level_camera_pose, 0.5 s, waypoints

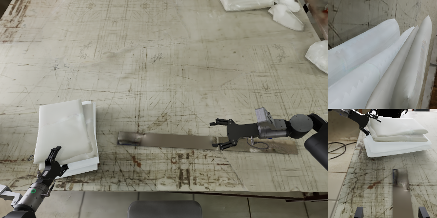R 178 630 237, -95 30 1, 0 -1 100, 69. L -401 754 192, 8 47 88, -12 -87 48, 69. Camera 884, 0 88 47, 100 0 0
R545658309405530501500499600069 L400688298508547588488413548069

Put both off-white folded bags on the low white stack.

R545658309405530500500500600070 L400688296508548588488413548070
